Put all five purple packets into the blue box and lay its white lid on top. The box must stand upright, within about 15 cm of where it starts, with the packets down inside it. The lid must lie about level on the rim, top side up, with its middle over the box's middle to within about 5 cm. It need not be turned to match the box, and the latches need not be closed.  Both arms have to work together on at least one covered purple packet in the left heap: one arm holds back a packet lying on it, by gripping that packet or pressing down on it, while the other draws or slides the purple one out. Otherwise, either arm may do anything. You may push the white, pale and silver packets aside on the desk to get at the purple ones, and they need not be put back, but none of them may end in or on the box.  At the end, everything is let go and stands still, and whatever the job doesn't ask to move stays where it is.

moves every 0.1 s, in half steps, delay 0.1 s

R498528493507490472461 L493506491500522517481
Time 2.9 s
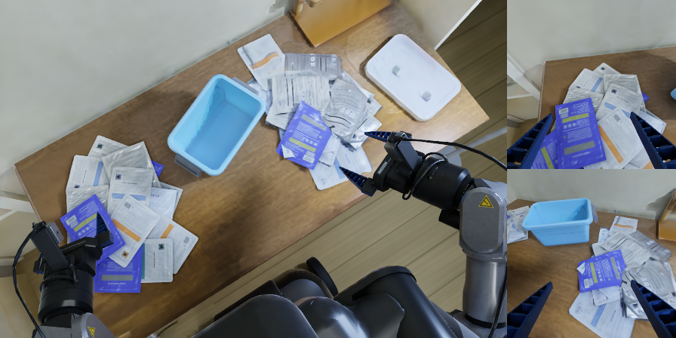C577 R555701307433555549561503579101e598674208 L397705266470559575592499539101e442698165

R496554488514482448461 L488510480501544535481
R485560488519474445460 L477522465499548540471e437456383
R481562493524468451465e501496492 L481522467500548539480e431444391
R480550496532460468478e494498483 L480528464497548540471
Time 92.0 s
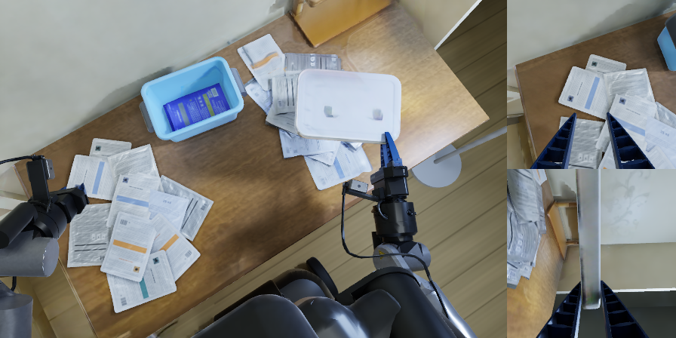C577 R575707319491501600500400501022e595670197 L389715288489582557598500519039e398666186

R383490540497466497490
R383490540497466497490
R386490539498466499490
R386490539499466497490
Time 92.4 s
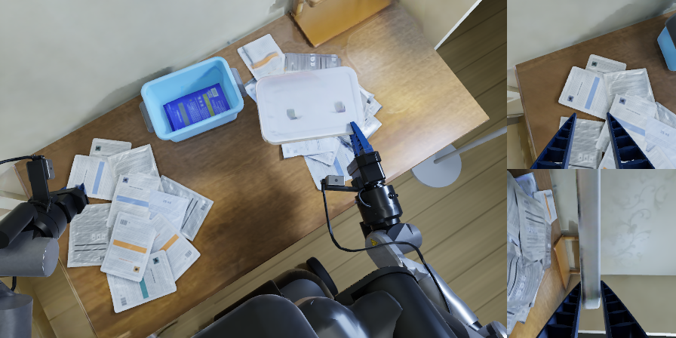C577 R554706326470505595497400504022e598672205 L389715288489582557598500519039e398666186

R388490539497466497490
R392492539497466497490
R389492540498470499490
R384492542498474499490
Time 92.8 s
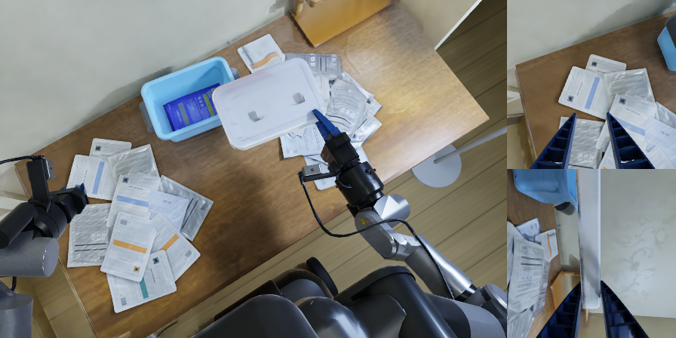C577 R529705334447508584493400505022e599675223 L389715288489582557598500519039e398666186

R383488546497476501490
R385486547499476504490
R387488546499476504490
R387490546497476501490
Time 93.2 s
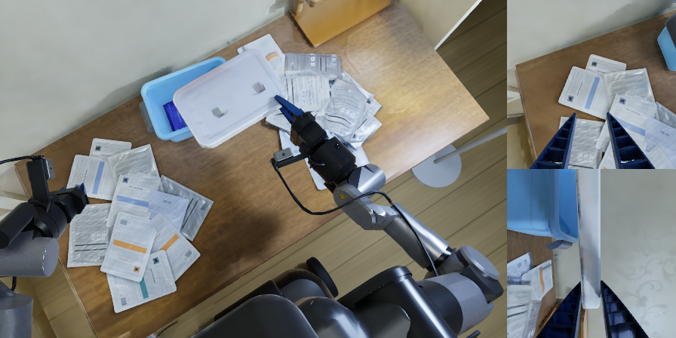C577 R506704343433510574493400507022e593679241 L389715288489582557598500519039e398666186

R395494542498478499490e463490606
R403498539500480500490
R435516528502488501490
R464532520
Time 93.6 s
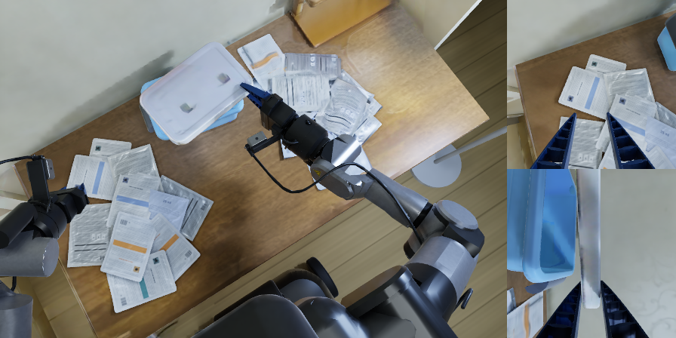C577 R490705350425510565493401507022e587677258 L389715288489582557598500519039e398666186

R484536509
R492524503
R496510500
R497504501
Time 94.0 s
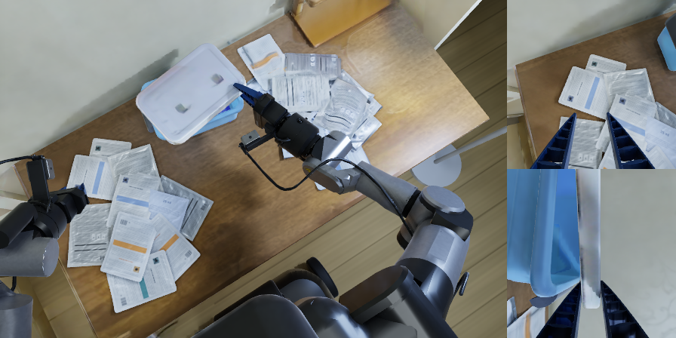C577 R487711351424510564492401507022e583676264 L389715288489582557598500519039e398666186

hold
hold
hold
hold
R497500503488500487508
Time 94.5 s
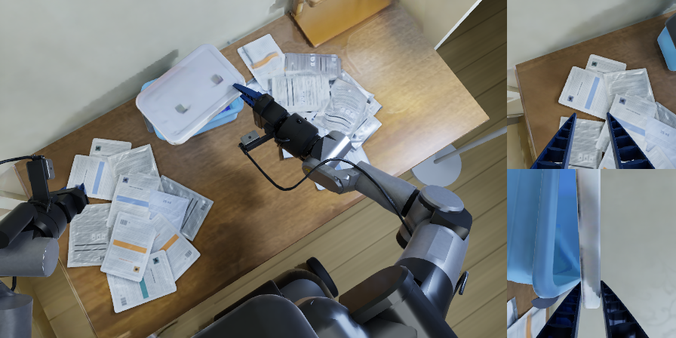C577 R486711352424510564492401507022e583677263 L389715288489582557598500519039e398666186

R493502506477500476500
R496494505475500475516
R502500507475502475515
R507490505480504479521
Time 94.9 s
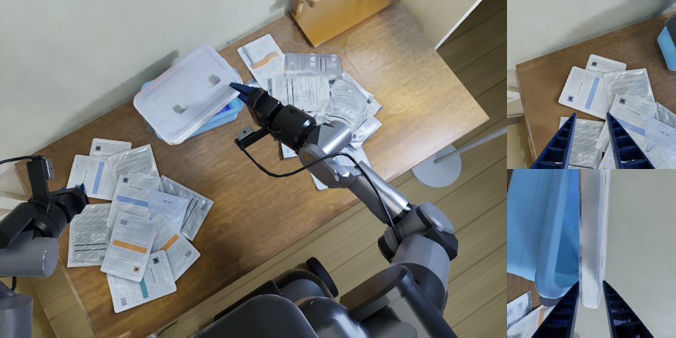C577 R485713352427534560474406522032e578684258 L389715288489582557598500519039e398666186

R506486496487502484513
R521492478495500491507
R534494468
R551492458
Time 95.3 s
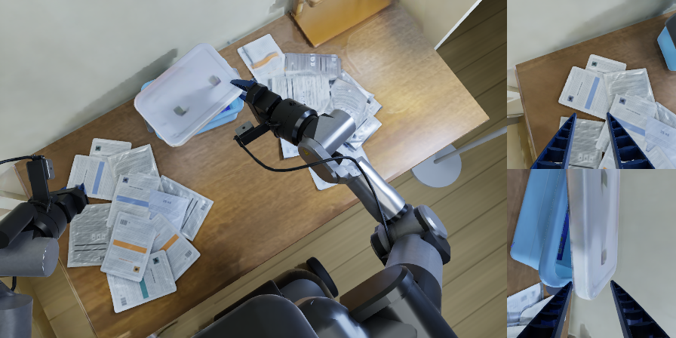C577 R488711350432545558466411529049e577685256 L389715288489582557598500519039e398666186

R558482452
R566464447
R571452440
R544468464
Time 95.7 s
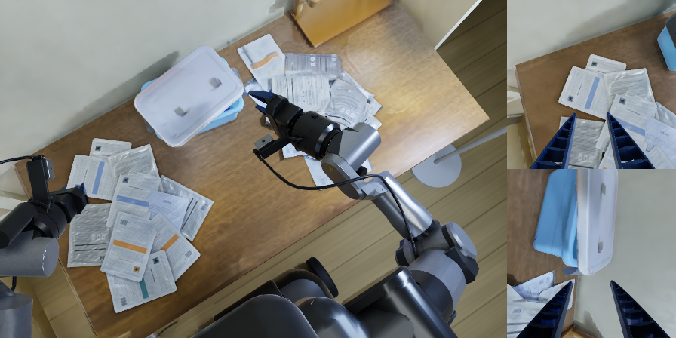C577 R499705340432545558467411530049e588682248 L389715288489582557598500519039e398666186

R516496487
R503502497
hold
Re495506496
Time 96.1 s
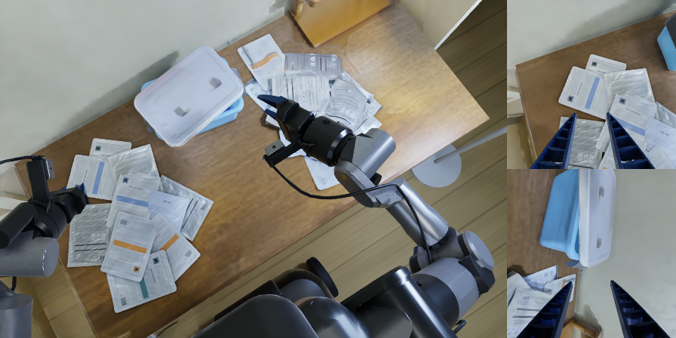C577 R503703337432545558466411530049e593679245 L389715288489582557598500519039e398666186

Re494506498
hold
hold
hold
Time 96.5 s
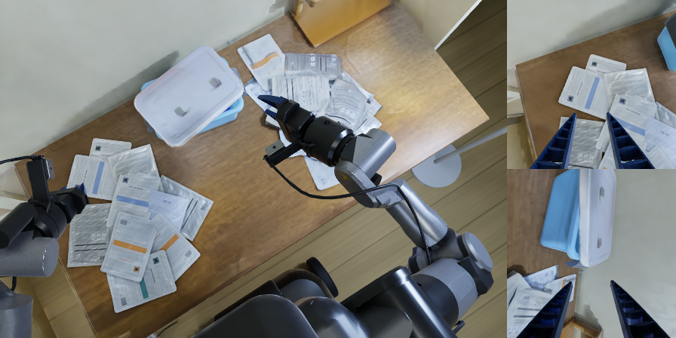C577 R503703337432545558466411530049e592680244 L389715288489582557598500519039e398666186

hold
hold
hold
hold
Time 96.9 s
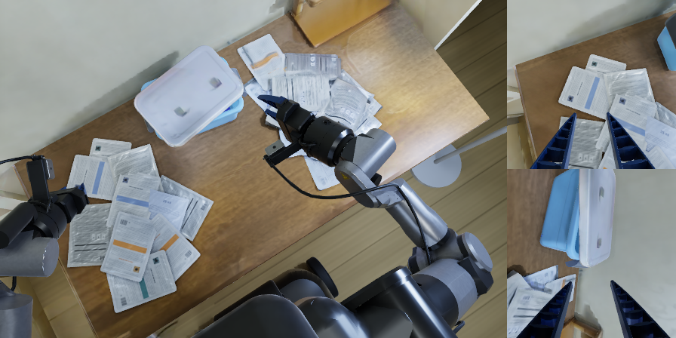C577 R504703337432545558466411530049e592680244 L389715288489582557598500519039e398666186

hold
hold
hold
hold
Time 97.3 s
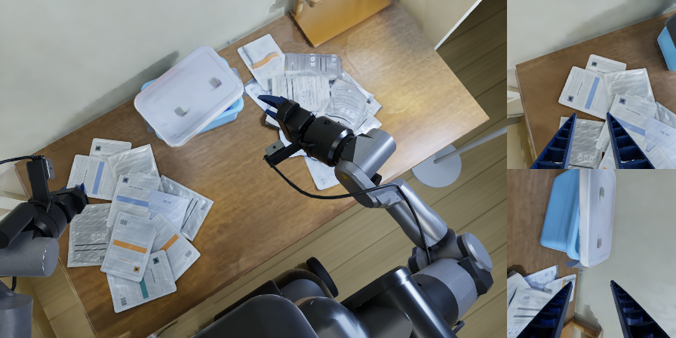C577 R504703337432545558466411530049e592680244 L389715288489582557598500519039e398666186

hold
hold
